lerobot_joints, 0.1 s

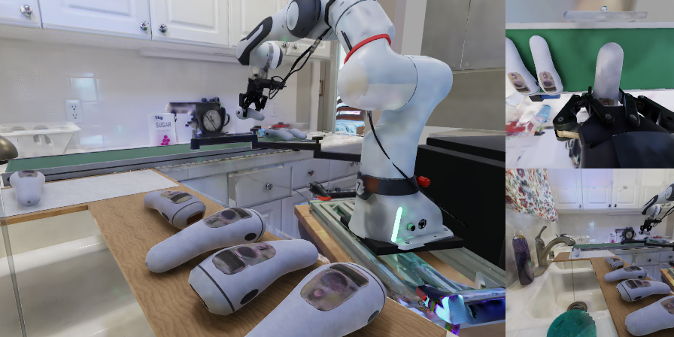R joints -79 41 0 -68 8 122 -18, 180 -787 167, 15 -20 -97, 90 43 5, 59. Camera 400 591 237, -16 -96 -22, -99 17 0
{"j1.pos": -78.8, "j2.pos": 41.5, "j3.pos": -0.1, "j4.pos": -67.9, "j5.pos": 7.6, "j6.pos": 122.0, "j7.pos": -17.8, "grip.pos": 68}

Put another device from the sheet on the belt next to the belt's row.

{"j1.pos": -84.6, "j2.pos": 44.2, "j3.pos": 0.1, "j4.pos": -62.6, "j5.pos": 9.4, "j6.pos": 118.8, "j7.pos": -24.9, "grip.pos": 22}
